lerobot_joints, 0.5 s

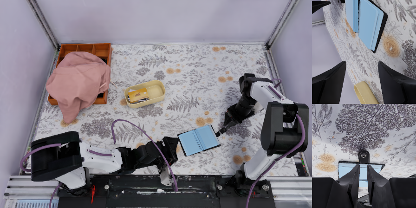R joints -4 98 61 -59 -4 56, 250 -282 46, -8 7 -99, -87 -50 3, 13. L joints -75 87 25 30 -4 82, 152 -44 68, 31 -80 -52, -25 46 -85, 51. Camera -173 8 964, 50 2 -87, 1 -100 -2
{"right_j1.pos": -3.6, "right_j2.pos": 97.7, "right_j3.pos": 61.4, "right_j4.pos": -59.2, "right_j5.pos": -3.7, "right_j6.pos": 56.2, "right_grip.pos": 15, "left_j1.pos": -74.7, "left_j2.pos": 87.2, "left_j3.pos": 25.1, "left_j4.pos": 30.5, "left_j5.pos": -4.1, "left_j6.pos": 81.6, "left_grip.pos": 61}

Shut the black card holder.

{"right_j1.pos": -3.6, "right_j2.pos": 97.1, "right_j3.pos": 61.4, "right_j4.pos": -59.0, "right_j5.pos": -3.7, "right_j6.pos": 56.3, "right_grip.pos": 15, "left_j1.pos": -76.4, "left_j2.pos": 94.0, "left_j3.pos": 23.7, "left_j4.pos": 42.5, "left_j5.pos": -5.8, "left_j6.pos": 85.1, "left_grip.pos": 60}
